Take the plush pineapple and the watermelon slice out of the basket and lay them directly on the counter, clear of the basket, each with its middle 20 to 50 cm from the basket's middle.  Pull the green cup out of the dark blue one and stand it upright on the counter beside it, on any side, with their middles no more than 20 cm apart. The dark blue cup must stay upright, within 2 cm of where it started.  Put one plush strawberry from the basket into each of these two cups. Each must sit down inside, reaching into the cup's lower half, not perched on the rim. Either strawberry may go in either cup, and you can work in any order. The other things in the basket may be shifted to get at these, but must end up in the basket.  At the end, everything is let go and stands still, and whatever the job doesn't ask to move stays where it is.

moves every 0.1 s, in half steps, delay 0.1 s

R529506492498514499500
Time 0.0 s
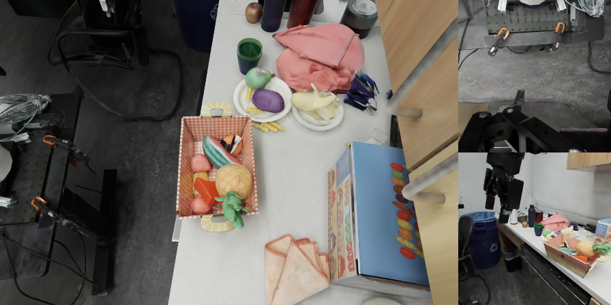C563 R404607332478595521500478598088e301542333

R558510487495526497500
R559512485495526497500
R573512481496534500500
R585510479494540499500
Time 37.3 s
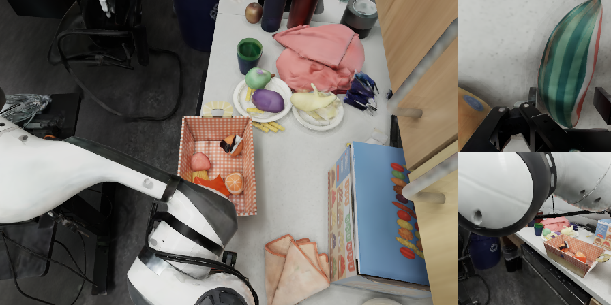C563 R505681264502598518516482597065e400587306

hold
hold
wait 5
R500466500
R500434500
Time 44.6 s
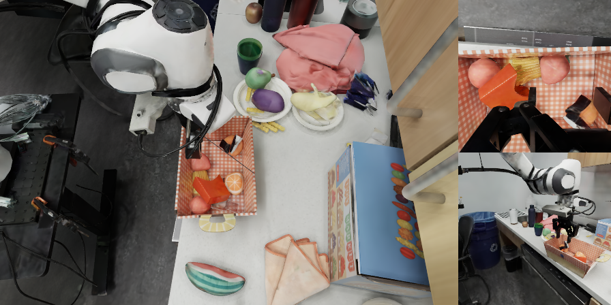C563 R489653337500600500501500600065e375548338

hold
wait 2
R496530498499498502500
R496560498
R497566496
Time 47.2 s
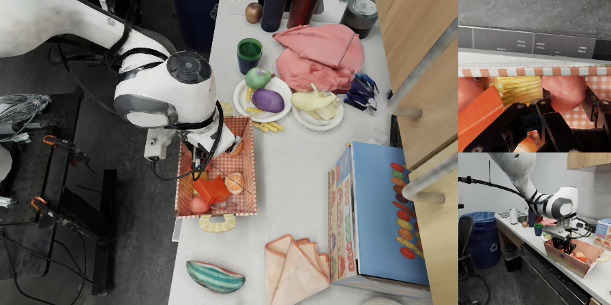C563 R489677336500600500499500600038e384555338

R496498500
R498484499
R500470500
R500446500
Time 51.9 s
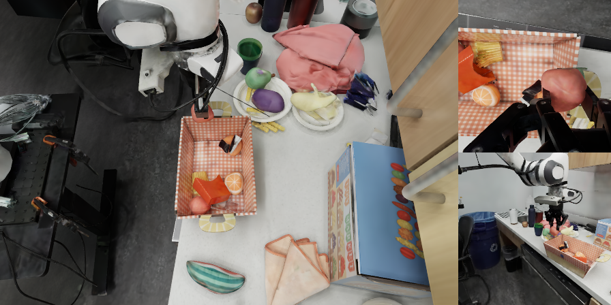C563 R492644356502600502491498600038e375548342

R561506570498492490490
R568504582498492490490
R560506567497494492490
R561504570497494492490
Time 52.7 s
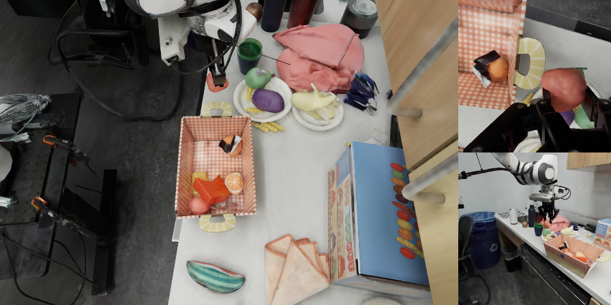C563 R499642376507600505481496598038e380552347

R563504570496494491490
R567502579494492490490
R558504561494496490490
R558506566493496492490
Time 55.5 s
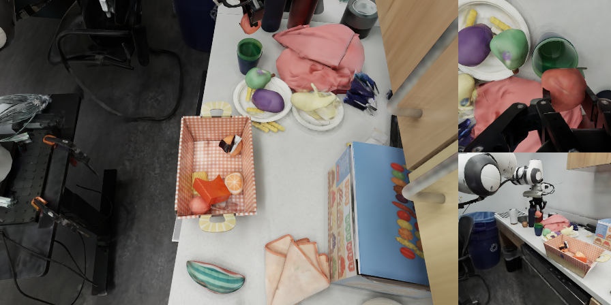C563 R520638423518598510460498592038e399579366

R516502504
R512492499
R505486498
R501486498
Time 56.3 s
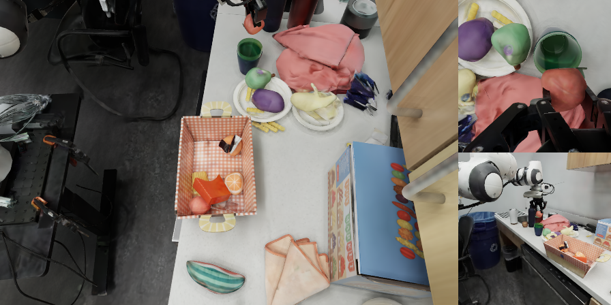C563 R523638424519598509460500592038e401583367

R496504498
R496504498
R496504498
R496502498
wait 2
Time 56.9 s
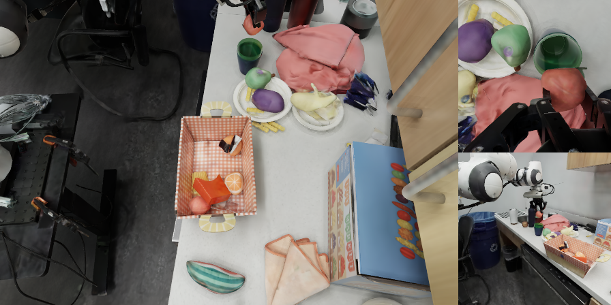C563 R522639423519598508460500592038e401583367

hold
hold
hold
hold
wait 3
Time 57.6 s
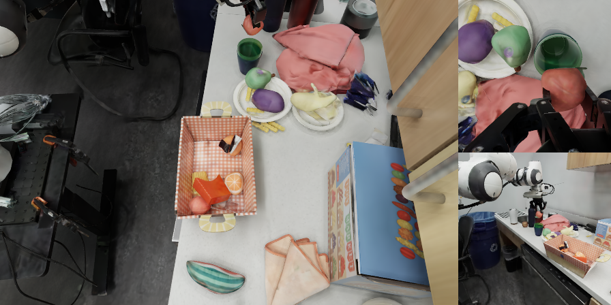C563 R522639423519598508460500592038e401583367

hold
hold
hold
hold
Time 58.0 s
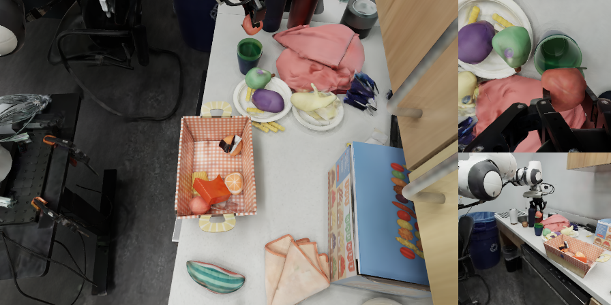C563 R522639423519598508460500592038e400582367

hold
hold
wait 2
R501532503
R500562504
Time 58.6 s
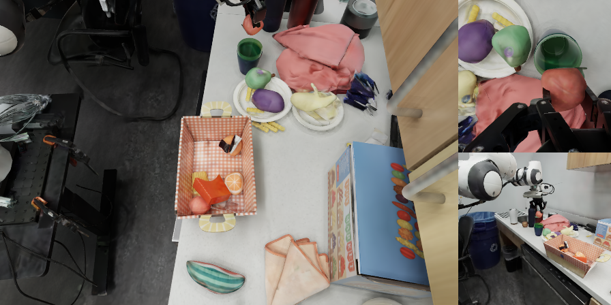C563 R522639423519598508460500592038e400582367

R498564504
R496570503
R497564501
R499558502
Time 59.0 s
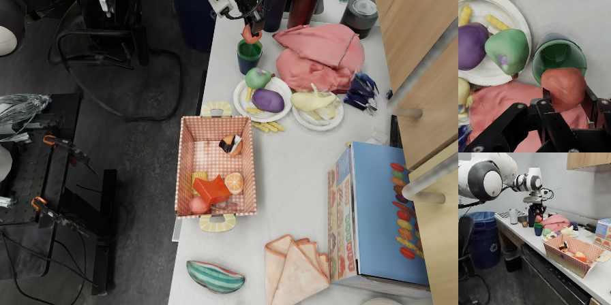C563 R522648424519598508460500592038e400582367

R499548502
R501540503
R502534501
R504530502
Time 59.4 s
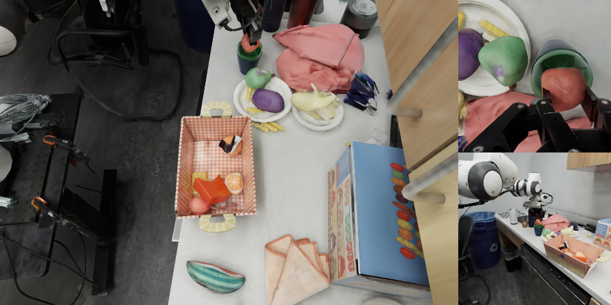C563 R522655424519598508460500592038e400582367

R504528502
R504526505
R504524505
R506522505
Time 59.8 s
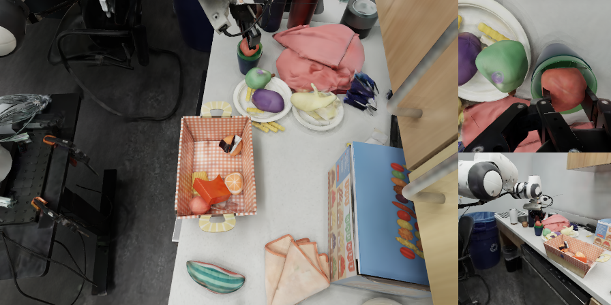C563 R521659424519598508460500592038e401582367

R506520505
R507518504
R509518505
R509514505502500501514
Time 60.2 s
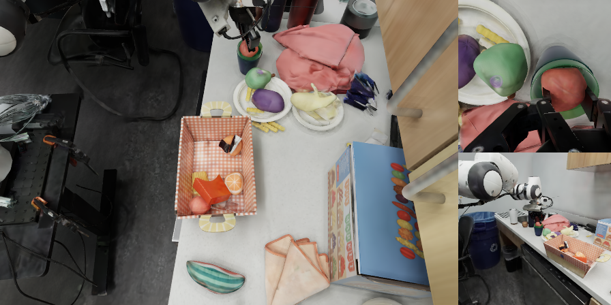C563 R521660423519598508461500592037e401582367

R508512506502500501513
R508510506502500501513
R510508507502498501508
R510508507
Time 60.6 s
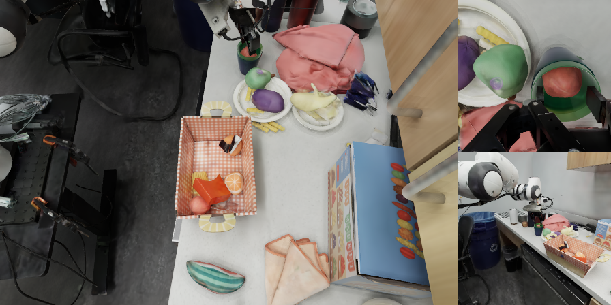C563 R521661423519598507461500592050e401583367

R510508507
R510506507
R508504506
R505502507
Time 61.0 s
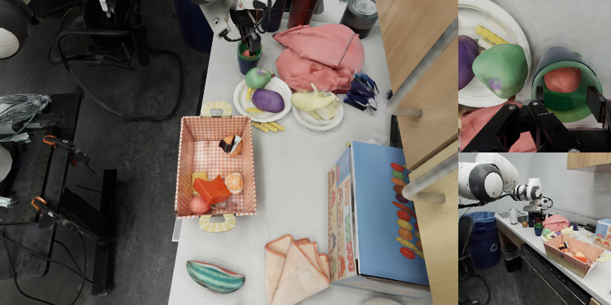C563 R522662423519598508461500592051e401584367

R502500505
R498498504
R495498502
R494498499
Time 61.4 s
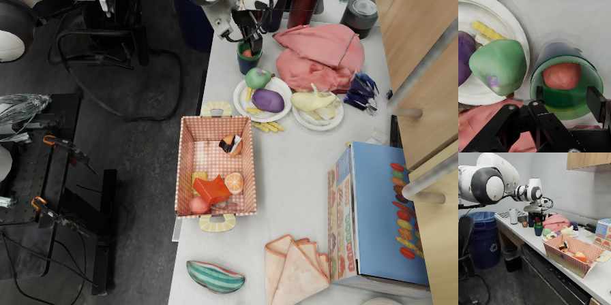C563 R523663424519598508461500592051e402585367

R495498497
R495500497
R496500498
R496500498
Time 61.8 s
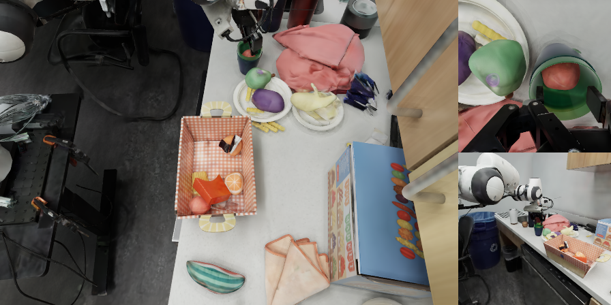C563 R523662424518598508460500592051e402586367

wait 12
R498496499
R498496499
hold
hold
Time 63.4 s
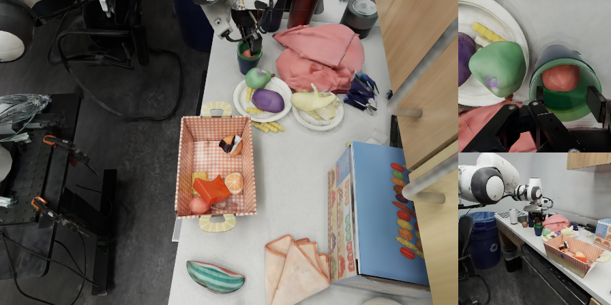C563 R522662424518598508460500591051e402585367

hold
hold
hold
hold
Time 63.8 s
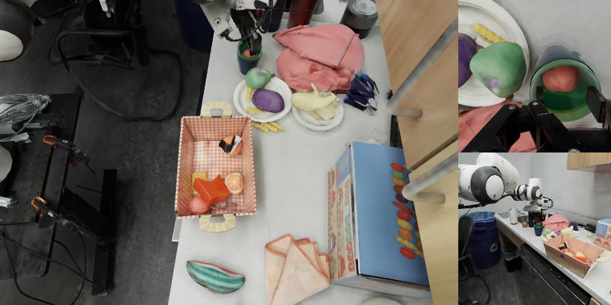C563 R522662424518598508460500591051e402585367

R503482504501502498489
R503462504501502498489
R493464523492504489491
R482472540484506483500
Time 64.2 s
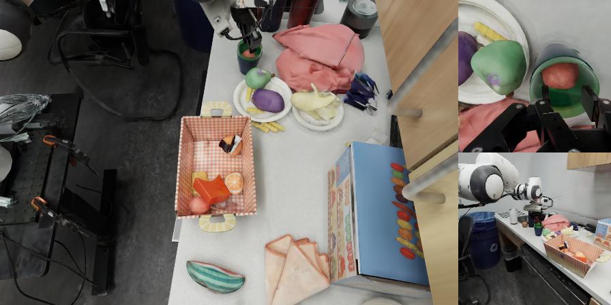C563 R522660424519598509460500591040e401584368

R475496548481506481500
R478516547478508477500
R489532526482506482500
R501538503487506486500
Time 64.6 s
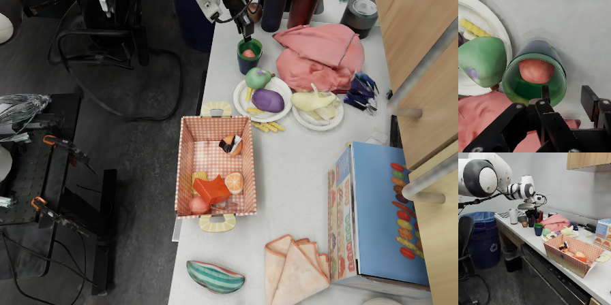C563 R518659433525597503461507592039e398581371

R511526488492506489460
R515512483494504490460
R515500488494504490463
R513496493495504493472
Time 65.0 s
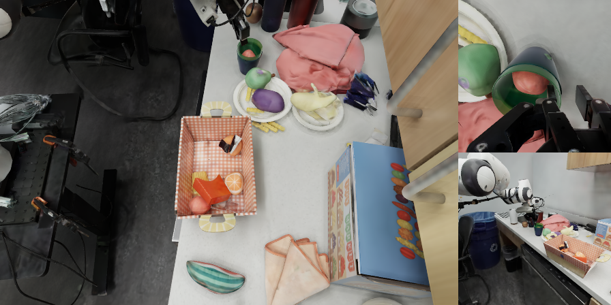C563 R517663433526596501462510592028e397580373

R512494495495504493481
R512494495495504493490
R510496498495502493500
R507498499496502495500
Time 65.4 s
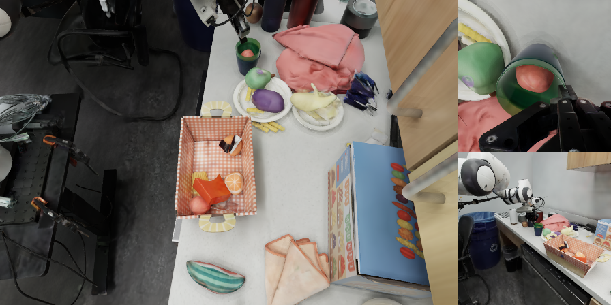C563 R518663432528596499463512592003e397580373

R504500502
hold
hold
hold
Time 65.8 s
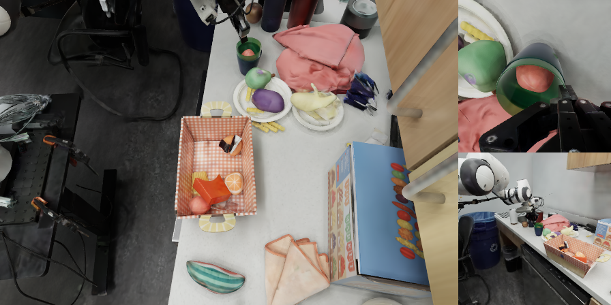C563 R518663432530595497464514592003e396580374

hold
R504486502
R504470502
R502442501
R500418500
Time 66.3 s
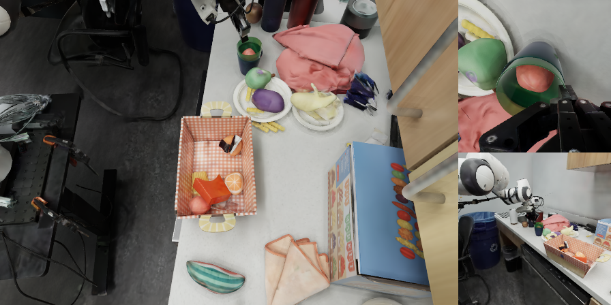C563 R518662432530595497464514592003e396580374

R494388499
R492368498
R488400501
R488442501499496506497
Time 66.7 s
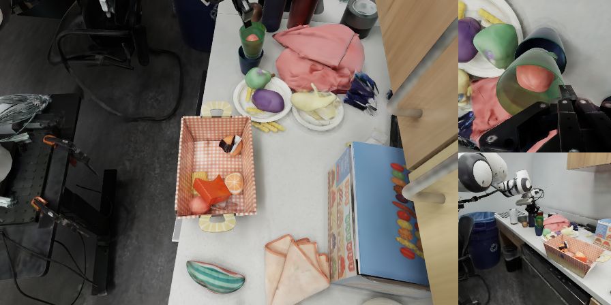C563 R520646432532595497466515593003e395577373

R489482503501494507497
R492506503501494507497
R492510503501494507497
R492510503501494507497
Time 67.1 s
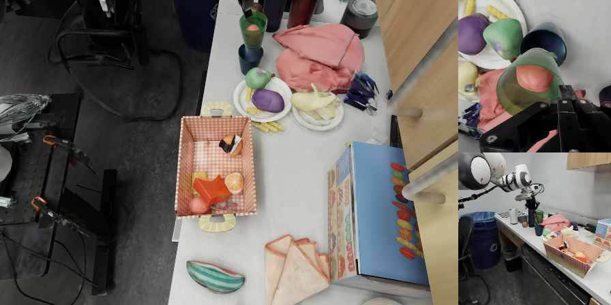C563 R519640432533594497466515593003e394576373

R494508504501494507497
R495504506502496505497
R499500506
R502498505
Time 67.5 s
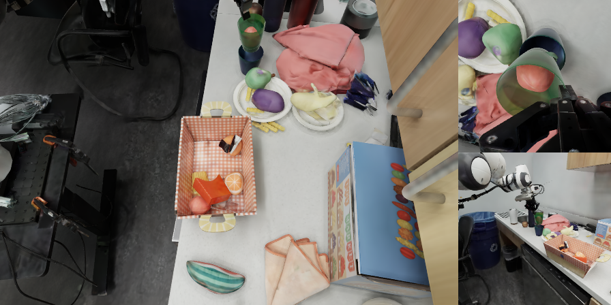C563 R518641432530595496464515592003e394576373

R504498505
R504498502
hold
hold
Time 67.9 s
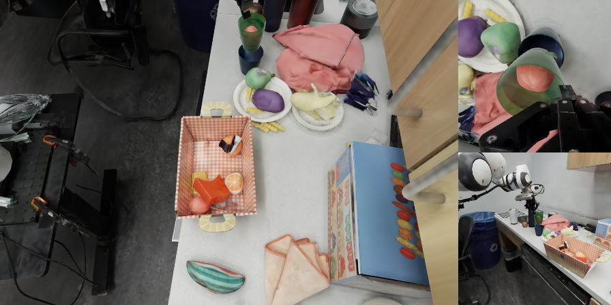C563 R518641432530595497463514592003e394577373

hold
hold
hold
R486500527
R474500554
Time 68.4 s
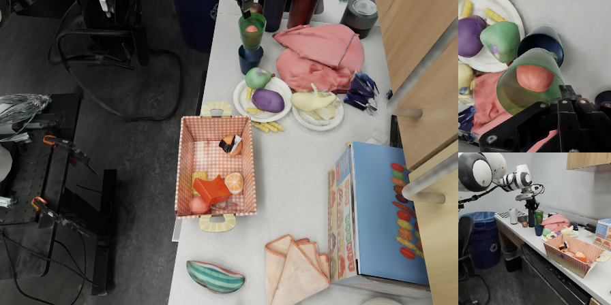C563 R518641432530595498463514592003e394577374

R474500554
R472500569
R469500574
R467500582499506497497
